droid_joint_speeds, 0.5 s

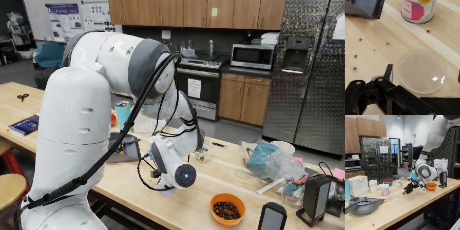R joints -18 18 17 -142 123 142 17, 525 86 33, 60 56 -57, 68 -73 0, 89. Camera -152 -312 679, 80 42 -43, 45 -89 -3

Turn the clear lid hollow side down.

[0.01, 0.01, -0.01, 0.00, 0.01, 0.00, 0.00, 0.00]
